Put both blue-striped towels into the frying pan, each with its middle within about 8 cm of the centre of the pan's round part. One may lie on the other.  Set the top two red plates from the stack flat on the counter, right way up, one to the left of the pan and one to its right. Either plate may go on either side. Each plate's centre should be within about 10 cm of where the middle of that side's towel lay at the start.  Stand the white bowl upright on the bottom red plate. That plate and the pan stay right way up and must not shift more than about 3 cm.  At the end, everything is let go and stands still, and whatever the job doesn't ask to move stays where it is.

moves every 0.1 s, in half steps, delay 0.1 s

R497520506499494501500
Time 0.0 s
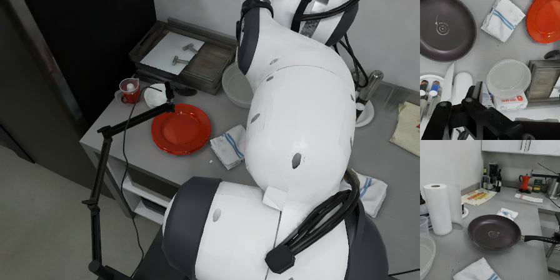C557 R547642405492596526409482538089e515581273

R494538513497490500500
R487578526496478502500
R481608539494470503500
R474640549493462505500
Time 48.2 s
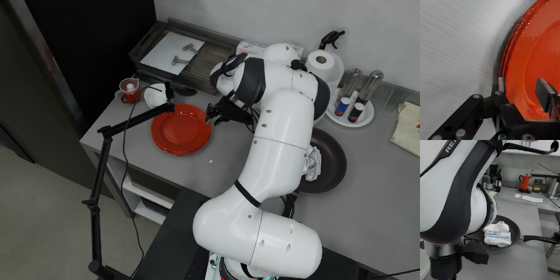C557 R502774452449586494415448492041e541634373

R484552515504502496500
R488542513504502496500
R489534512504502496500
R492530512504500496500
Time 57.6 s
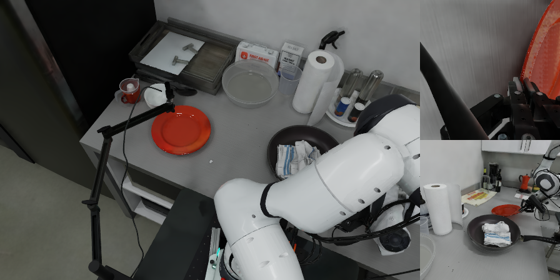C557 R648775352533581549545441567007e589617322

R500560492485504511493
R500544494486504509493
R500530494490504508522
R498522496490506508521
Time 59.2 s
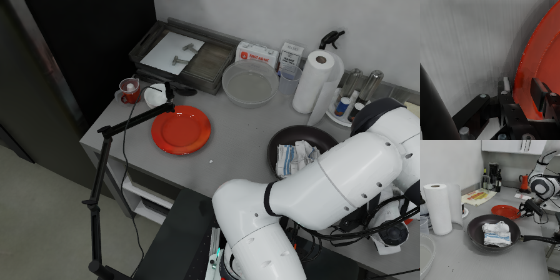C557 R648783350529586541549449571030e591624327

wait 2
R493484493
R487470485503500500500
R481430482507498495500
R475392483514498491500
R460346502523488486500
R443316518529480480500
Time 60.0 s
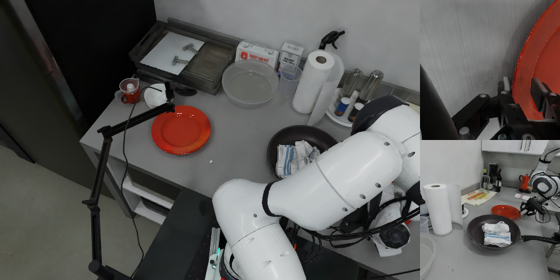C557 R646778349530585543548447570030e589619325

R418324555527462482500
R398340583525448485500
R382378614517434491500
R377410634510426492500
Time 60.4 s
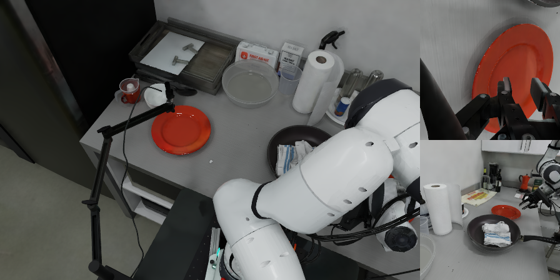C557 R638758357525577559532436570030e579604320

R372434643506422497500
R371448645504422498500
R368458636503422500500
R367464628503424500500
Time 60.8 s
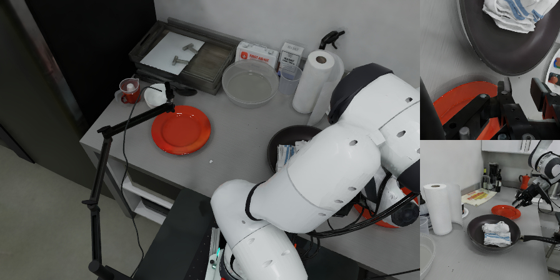C557 R620749378500575566501434575030e571598322

R365468621503424500500
R365472618504426498500
R365476615504426498500
R362480613504428498500
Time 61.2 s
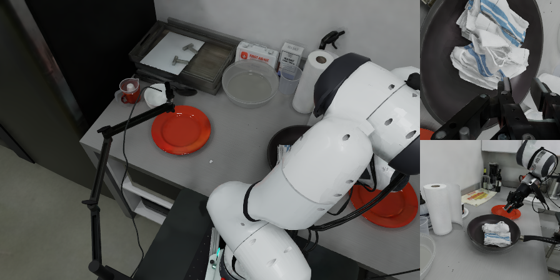C557 R598747396474575560471434570030e566597329

R359486610503428500500
R358492608503428500500
R356502607501430499500
R356508604501430499500
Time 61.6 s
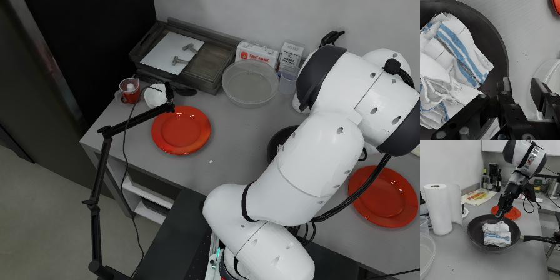C557 R576744412454576546446435553030e561598336

R355514603500432497500
R355518600500434494500
R353524596500438492500
R349528592497442489500
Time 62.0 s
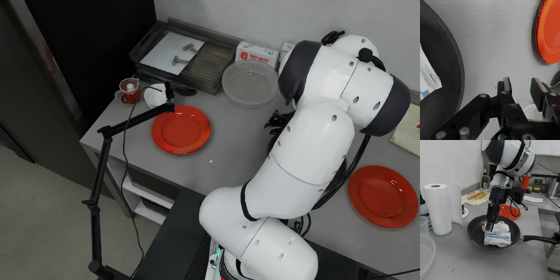C557 R553746426443578526428438531030e556602346

R348536586498446485508
R349544582498448479508
R356546577499452477506
R363548573497456476500
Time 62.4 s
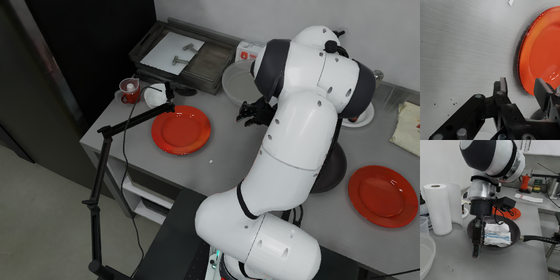C557 R529750437446584507417445509038e547607356

R392540562498466482500
R423534552498474485500
R465524536500486492500
R493516523501492496500
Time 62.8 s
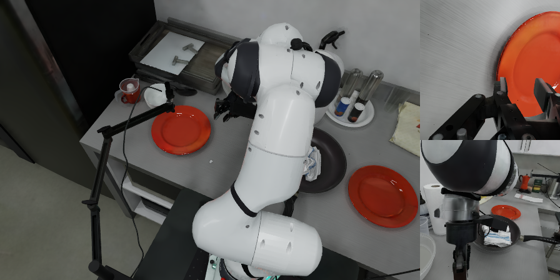C557 R510755444454589497412454494038e537613364

R508508515
R512504511
R506502508
R502500507
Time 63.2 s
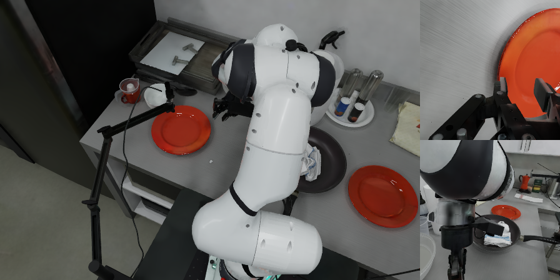C557 R510757446455589497411455493038e535615365

hold
hold
hold
hold
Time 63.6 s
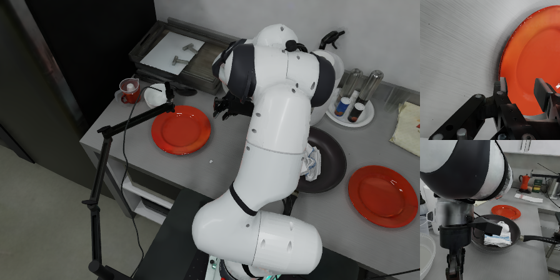C557 R511757447455589497411455492038e535615365

hold
hold
hold
hold
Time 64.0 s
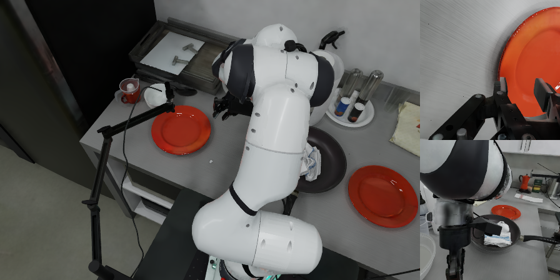C557 R510757447455589496411455491038e535616366

R493516505
R486532512
R477558522
R470578533
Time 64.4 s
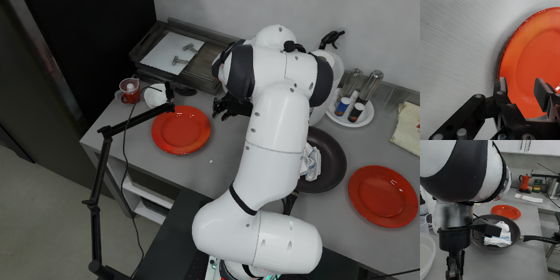C557 R509758447455589495411455491038e535617367

R472580534
R471588538
R471590541
R478570536503506497500
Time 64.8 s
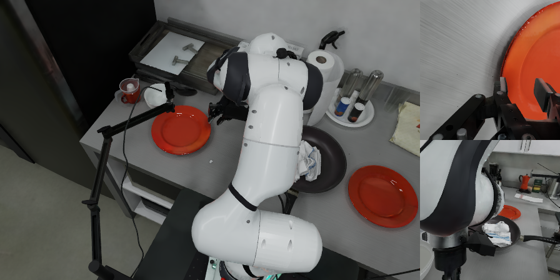C557 R505769449454589494412454490038e533626371

R479562529503506497500
R478556524503506497500
R481546518503506497500
R484538515501506499500
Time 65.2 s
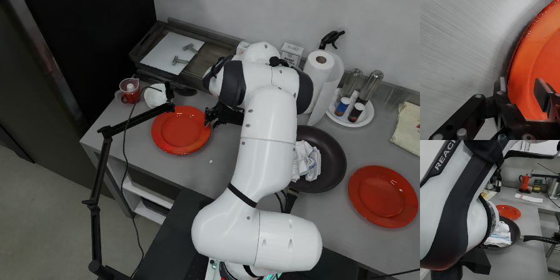C557 R501778452454589494412454490038e532635375

R487530515501508499500
R489522515501508499500
R492518515501508499500
R491516513501508499500
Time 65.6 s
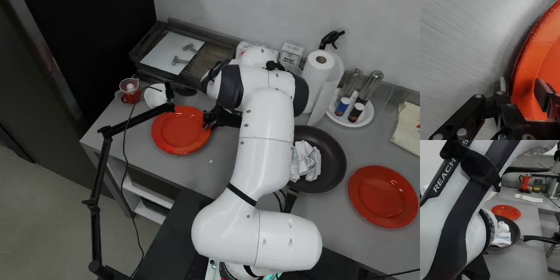C557 R499783452455589494412454489038e531639376

R492514512501508499500
R491514510503508497500
R492510512503508497500
R493508510501508499500
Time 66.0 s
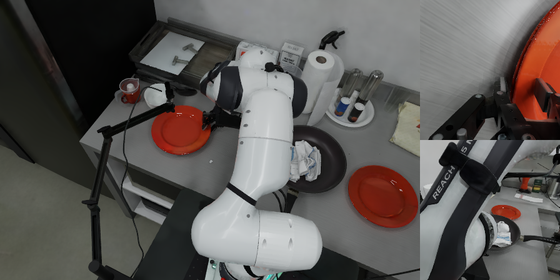C557 R499784452455589494412454489038e530640376

R498510509501508499494
R502512510501508499494
R505512510501508499490
R509514508501508499495
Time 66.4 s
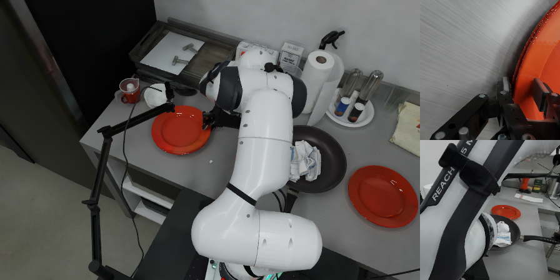C557 R499785452455589494412454489031e530640376

R513514509501508499490
R516516509501508499495
R520518508501508499490
R524522506501508499493
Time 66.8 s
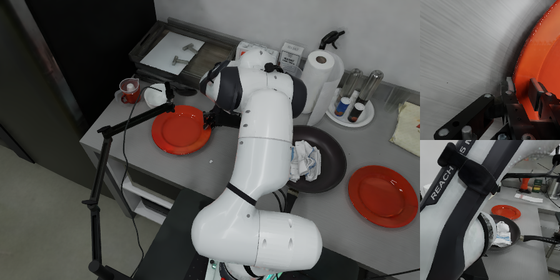C557 R499784453455589494412454489022e530640376

R521524503500508497486
R520524502500508497486
R519524503500506497479
R519524503500506497479
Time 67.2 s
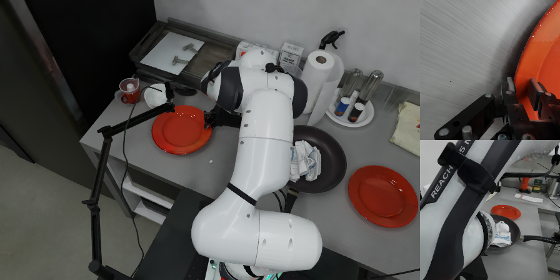C557 R499784453454589495412454489021e531640376

R519512503500506497479
R520500502500506497490
R518486501500506500490
R520470499499506504490
R518454495499506510490
R515438489498506517490
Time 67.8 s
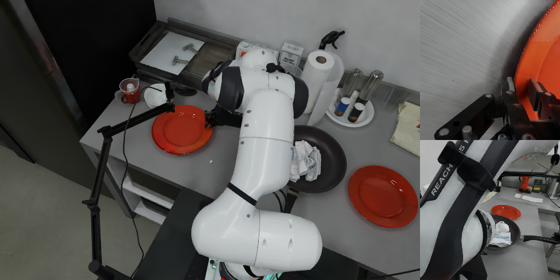C557 R500783454454589495412454490020e532640376

R511446488499504516480
R505458486501504511484
R501472484500504506486
R495480485499504504487
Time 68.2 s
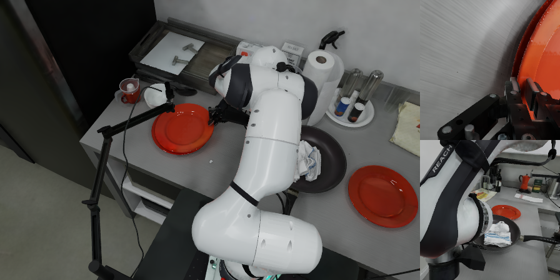C557 R503779454449586495415449491013e536638375

R492482485500504503487
R492482485
R494484486
R498488490
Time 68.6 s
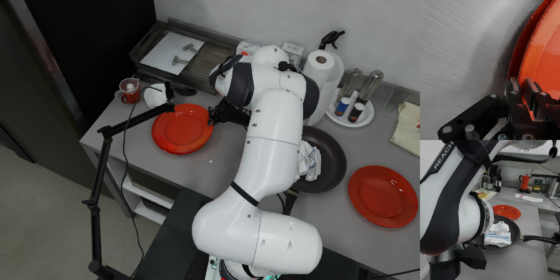C557 R502777453448585494415448491012e536637375

R503494494
hold
R503504500
R503504503
